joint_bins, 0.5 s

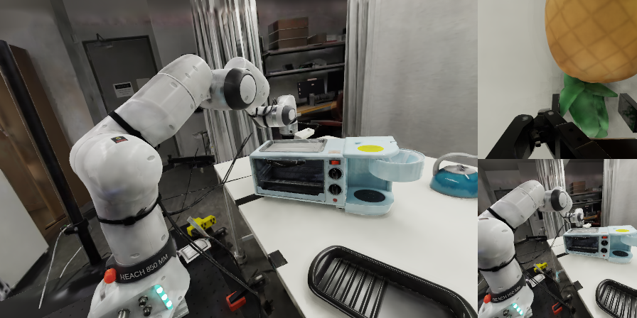R joints 20 57 7 -65 -7 123 -80, 696 313 29, 0 0 -100, -95 -30 0, 63. Camera 62 -427 426, 40 86 -32, 87 -46 -16

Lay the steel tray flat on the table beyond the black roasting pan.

127 106 129 127 130 107 127 185
